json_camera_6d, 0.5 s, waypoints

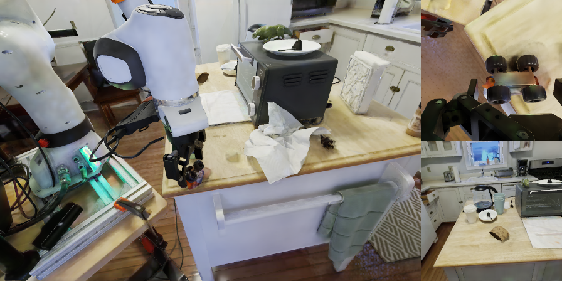R -48 77 512, 9 78 62, 37 -60 71, 88. Camera 404, -9 -79 -60
{"arm": {"position": [-0.048, 0.077, 0.512], "rotation": [-0.923, -0.167, 0.347, 0.375, -0.600, 0.707], "gripper": 0.088}}

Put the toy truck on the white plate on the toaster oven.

{"arm": {"position": [-0.041, 0.084, 0.512], "rotation": [-0.929, -0.152, 0.339, 0.360, -0.587, 0.725], "gripper": 0.088}}
